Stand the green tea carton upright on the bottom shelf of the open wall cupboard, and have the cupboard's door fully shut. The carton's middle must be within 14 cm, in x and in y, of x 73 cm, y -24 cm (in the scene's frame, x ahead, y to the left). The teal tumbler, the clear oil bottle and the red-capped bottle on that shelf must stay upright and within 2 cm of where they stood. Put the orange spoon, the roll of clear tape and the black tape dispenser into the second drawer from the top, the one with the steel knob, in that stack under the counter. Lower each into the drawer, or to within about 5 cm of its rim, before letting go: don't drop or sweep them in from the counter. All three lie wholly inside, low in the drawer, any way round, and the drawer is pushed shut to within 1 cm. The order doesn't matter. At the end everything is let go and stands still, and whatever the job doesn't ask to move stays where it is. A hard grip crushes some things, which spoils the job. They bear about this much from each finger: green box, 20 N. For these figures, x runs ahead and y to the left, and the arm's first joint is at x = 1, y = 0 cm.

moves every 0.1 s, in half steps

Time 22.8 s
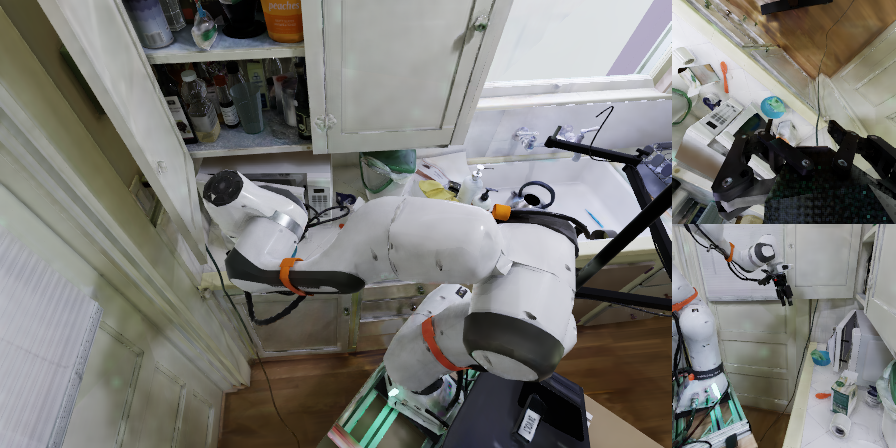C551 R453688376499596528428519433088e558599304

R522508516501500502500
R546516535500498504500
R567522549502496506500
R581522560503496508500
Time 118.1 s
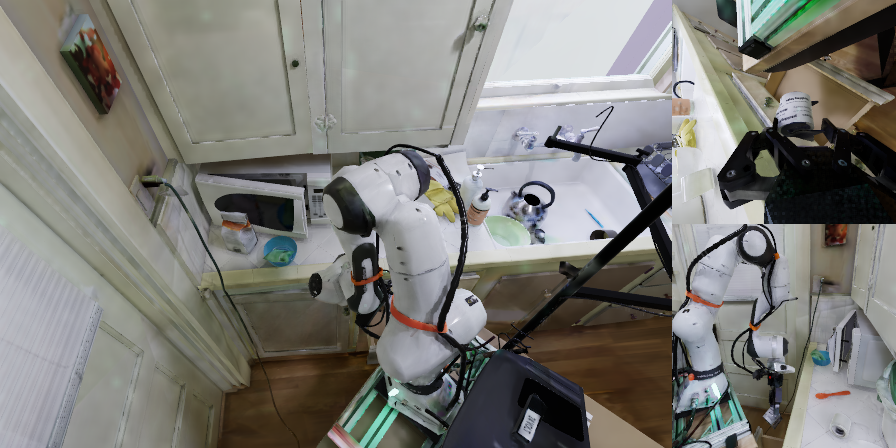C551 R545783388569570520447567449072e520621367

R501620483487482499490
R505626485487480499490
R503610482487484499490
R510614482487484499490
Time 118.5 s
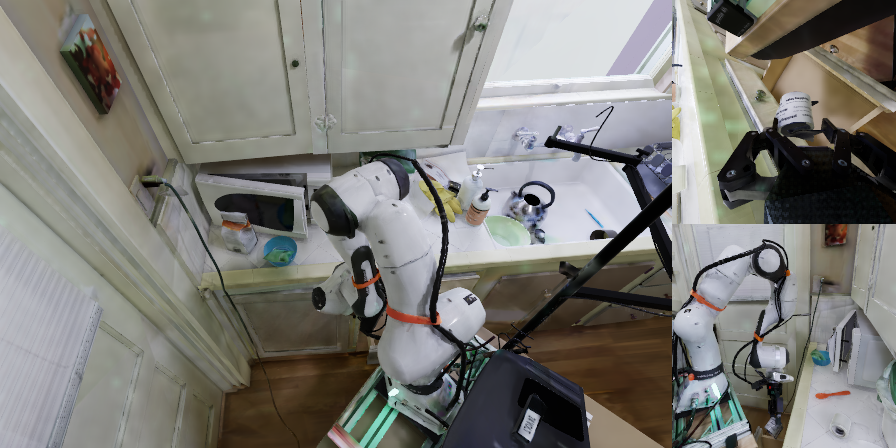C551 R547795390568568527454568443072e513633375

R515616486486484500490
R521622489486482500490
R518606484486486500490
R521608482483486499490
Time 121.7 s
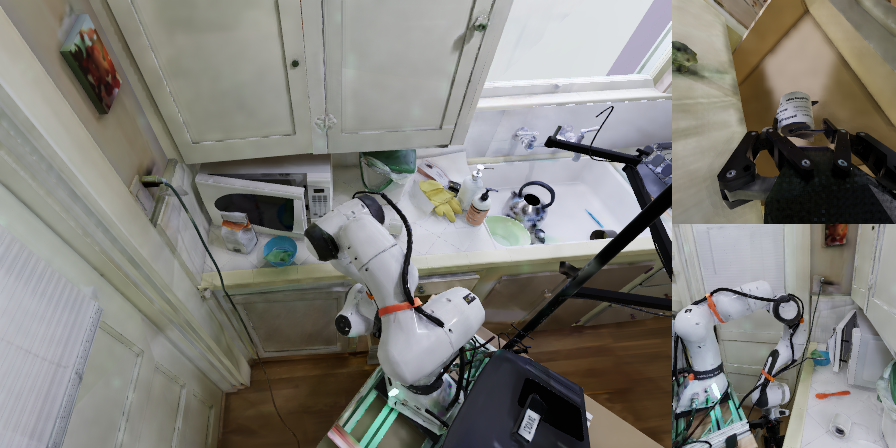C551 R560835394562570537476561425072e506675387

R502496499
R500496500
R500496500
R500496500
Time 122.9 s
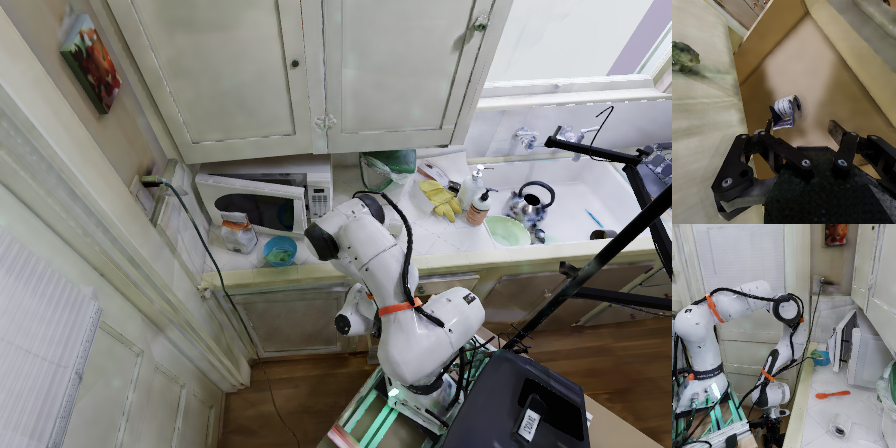C551 R560835394562569537476561424089e506675387

hold
hold
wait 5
R481456493505512504500
R461412484510524508500
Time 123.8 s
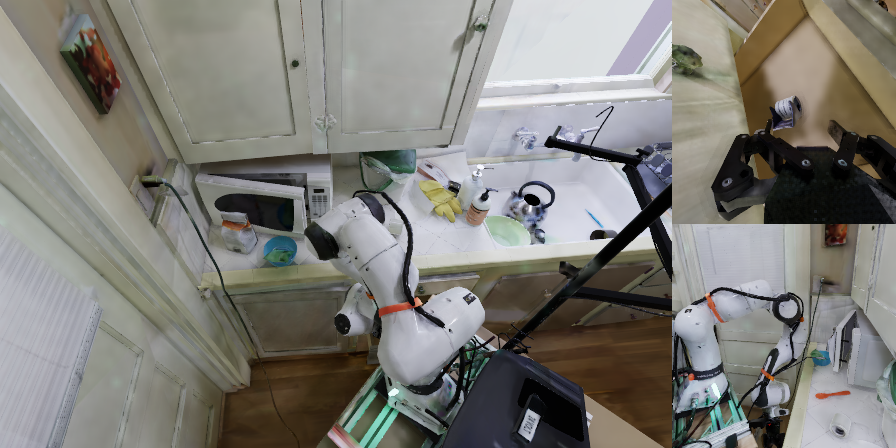C551 R560833394563569536475562425089e506672387

R444372476514534510500
R429346472518538513500
R430332469518540513500
R436328470518540513500
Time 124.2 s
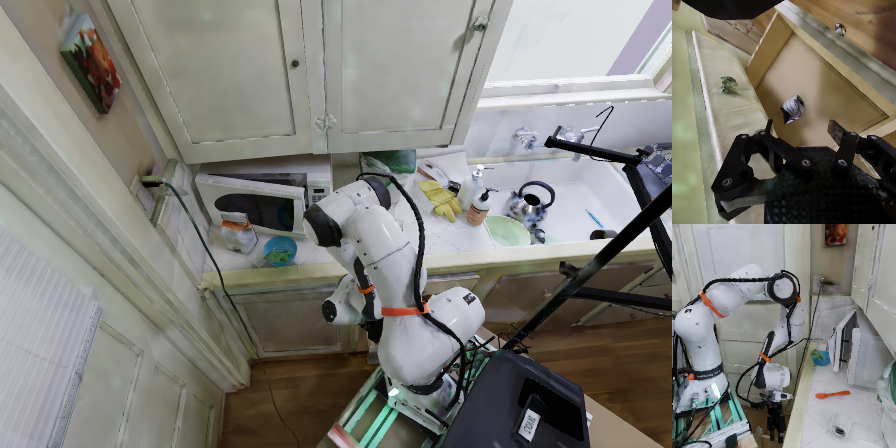C551 R551814391566570528458565437089e508652383

R448324474515540512500
R458322482512538511500
R470320491509538511482
R482318497506538510482
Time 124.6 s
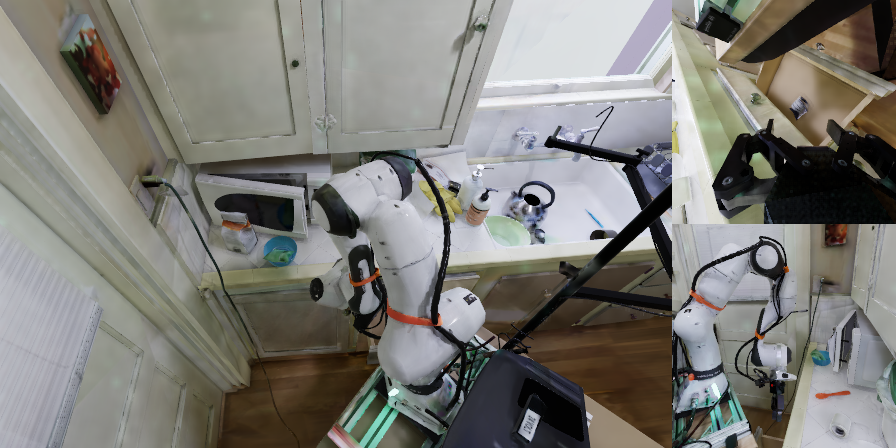C551 R544791390567572518442566452081e516628372

R494318509505536511470
R504316517504534509481
R501322535504530514468
R494328546502526518474
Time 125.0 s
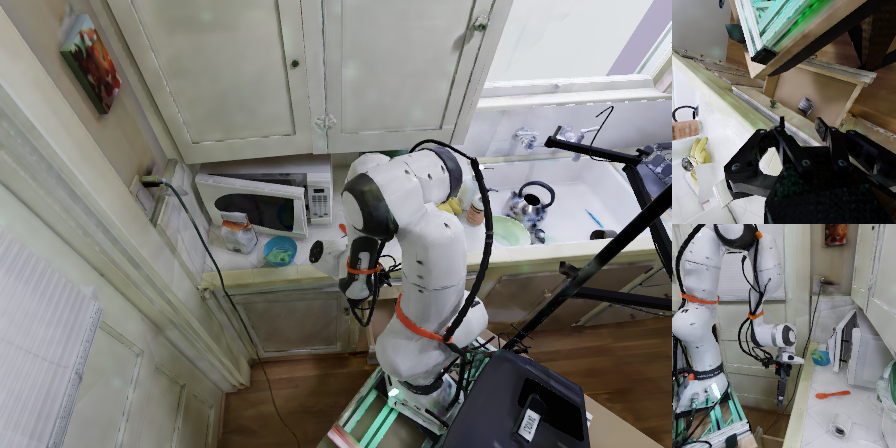C551 R542771393564576507430562464054e529610357

R480360558502518522484
R471392562502512525494
R465420560502506525500
R471450544499504517500
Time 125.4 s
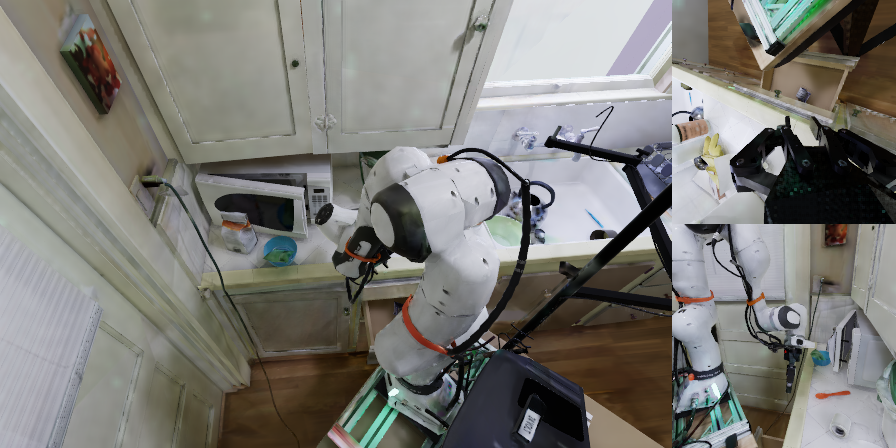C551 R538751403552585503419551472038e540601340

R461472554501500521500
R451486567501498523500
R442492580499496529500
R454494570501498523500
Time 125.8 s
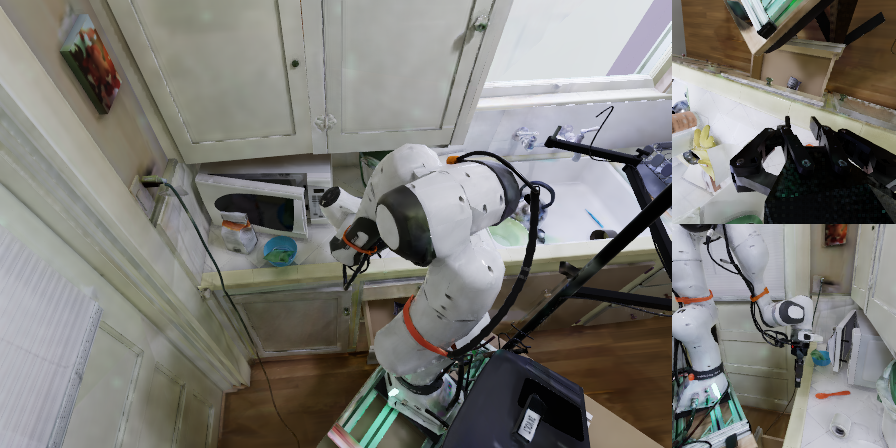C551 R532747412541591504413540472038e542600338

R454496577500496522500
R452502581500494522500
R446504589499492524500
R454508577499494517500
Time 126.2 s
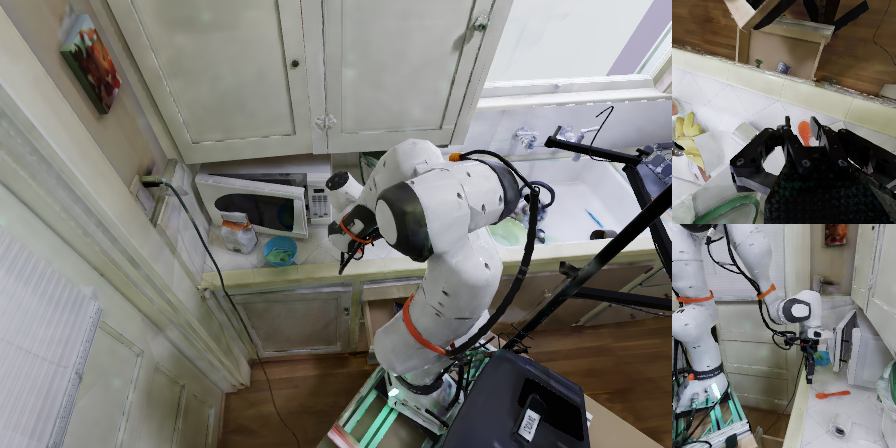C551 R526745422529596507409529470038e542600340

R459510581500492514500
R458510586500490514500
R455510593500490514500
R460512583500490512500
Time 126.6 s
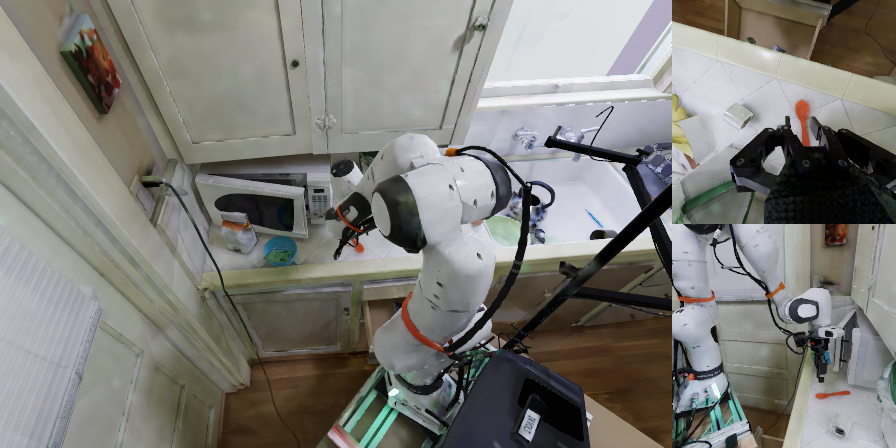C551 R522744431521597509408523467038e541602344

R463514576498490508500
R464516566497492507500
R465516560499492506500
R468516554499492506500
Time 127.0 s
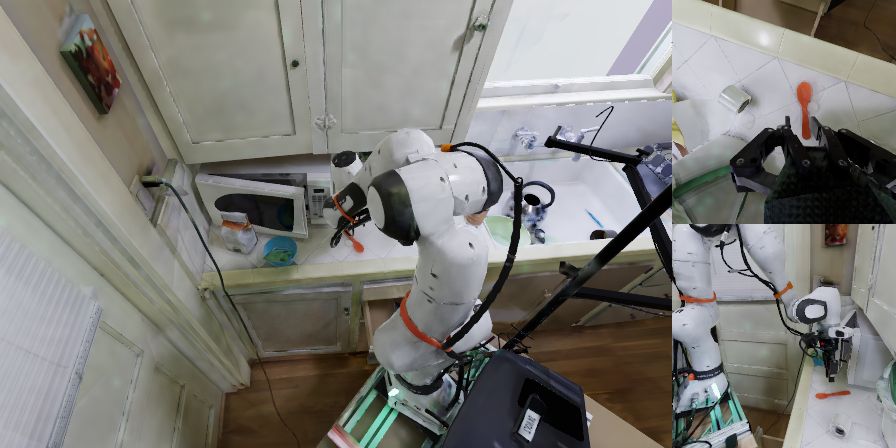C551 R519743441516598511409519464038e540604349

R470516546499494506500
R472516537498494504500
R471516533498496504500
R472516530
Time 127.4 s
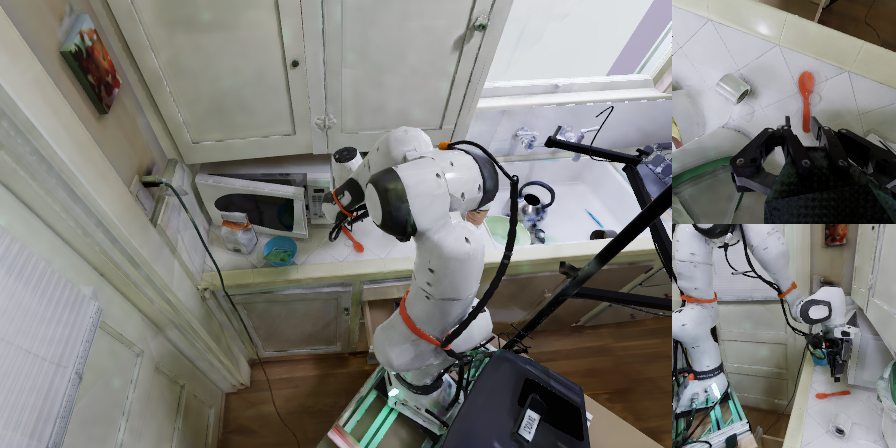C551 R518743446514598512409518462038e539605352

R473516529498496504500
R473516529
R475516523
R476518518
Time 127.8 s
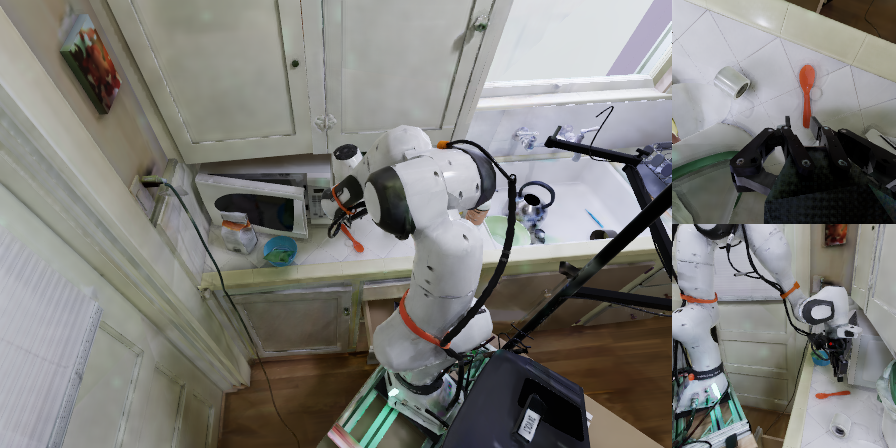C551 R517742448513598513409517461038e539605353

R477518512
R478518510
R479518509
R479516509
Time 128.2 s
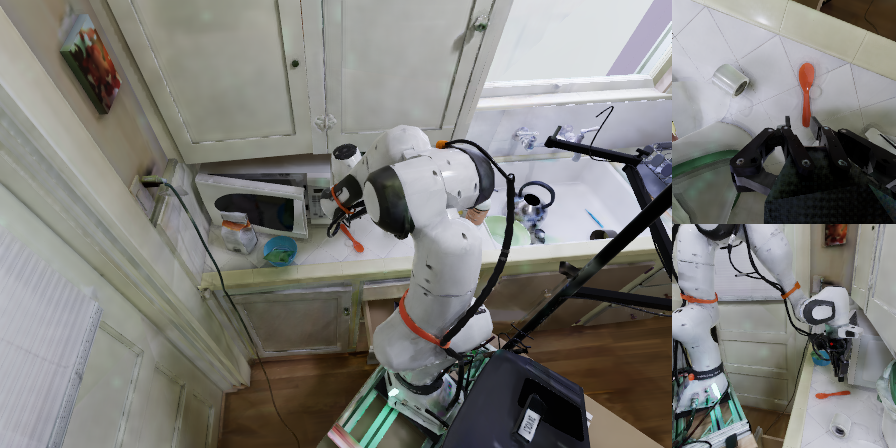C551 R516743449512598513410517461038e539606354

R484516508
R489512505
R497506502
hold
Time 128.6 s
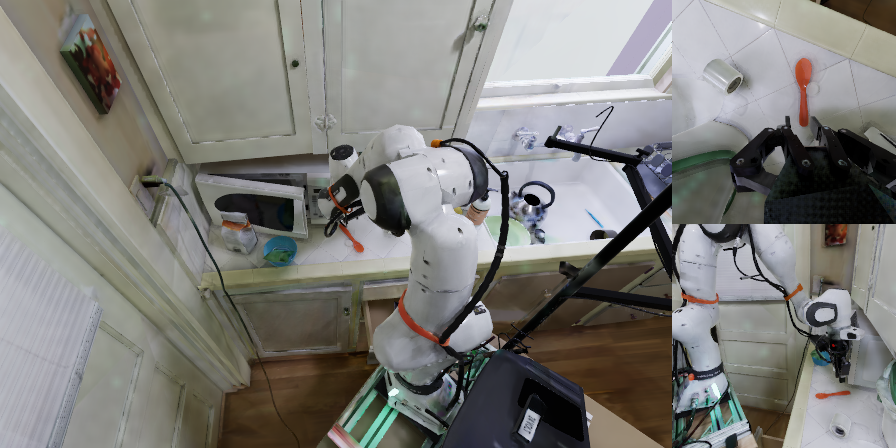C551 R514745450512599512410516460038e538607357

R503496498
R502494496
R503496493
R503496493
R503496493
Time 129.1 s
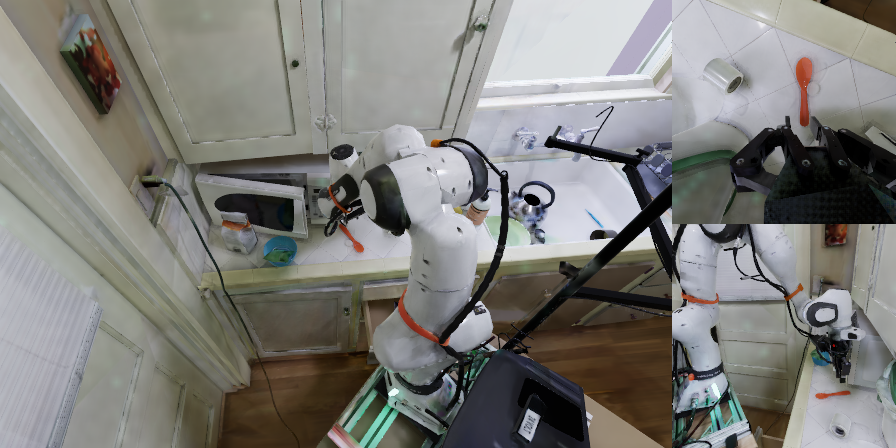C551 R514745450512599512410516460038e538608357

R501496494
R502494496
R501494497
R501494497
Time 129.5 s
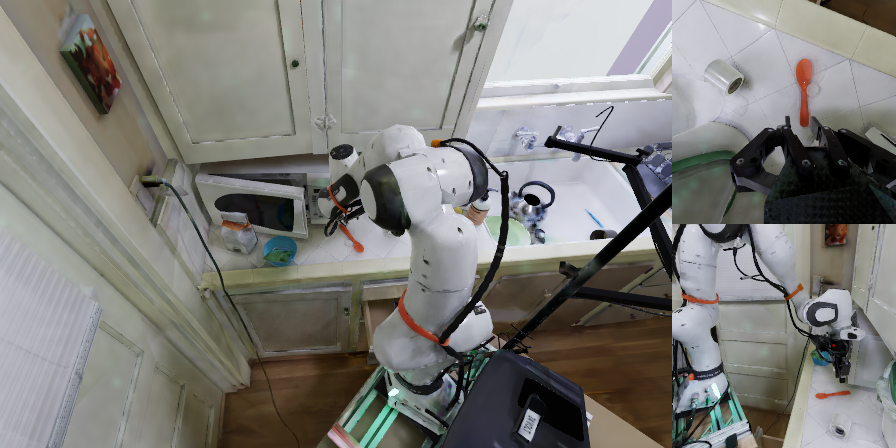C551 R514745450512599511410516460038e538607357

R501496497
hold
hold
hold
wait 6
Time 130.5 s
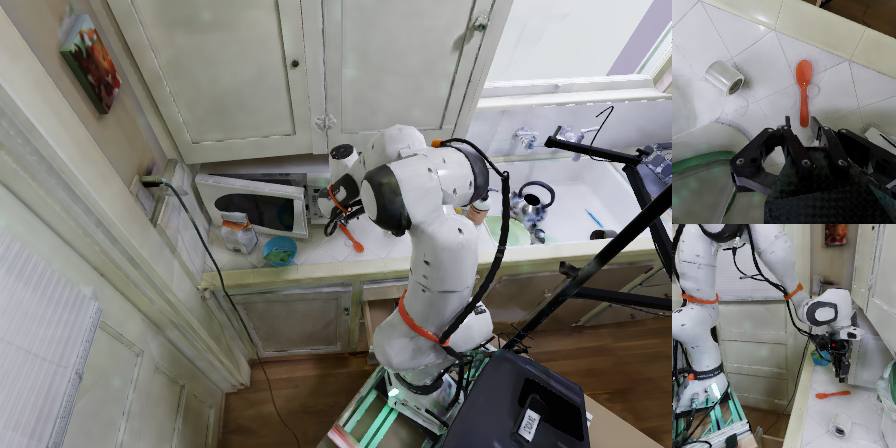C551 R514745450512599511410516460038e538607356

hold
R480520487497498509500
R462540474493498519500
R466566484490494521500
R482580502490490518500
